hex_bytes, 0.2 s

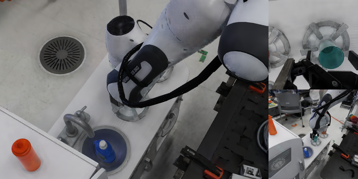R -16 1036 542, 5 100 -3, -56 0 -83, 80. Camera 1103, 0 88 47, 100 0 0

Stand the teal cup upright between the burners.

7F980480C800800800236
